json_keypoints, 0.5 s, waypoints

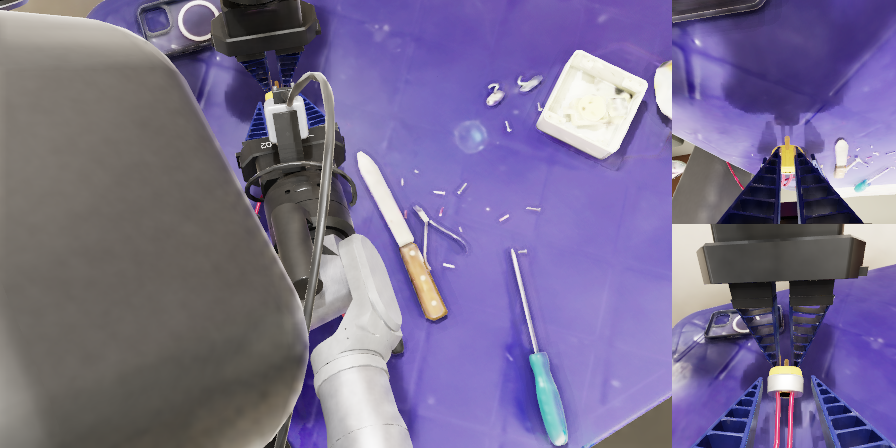R 237 211 68, 21 86 -46, 96 -27 -5, 49. L 243 234 65, -14 -41 -90, 95 -31 0, 14. Camera 154 -84 1028, 7 14 -99, 88 -47 0
{"right": {"points": [211.4, 107.7, 123.5, 204.0, 220.3, 70.0, 270.3, 202.0, 66.8]}, "left": {"points": [259.3, 283.8, 173.1, 259.1, 229.0, 64.9, 226.5, 239.7, 65.0]}}

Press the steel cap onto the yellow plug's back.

{"right": {"points": [201.8, 69.8, 151.7, 193.9, 182.5, 98.2, 261.2, 163.9, 94.8]}, "left": {"points": [259.3, 283.9, 151.7, 252.9, 232.0, 43.2, 233.9, 238.2, 43.2]}}
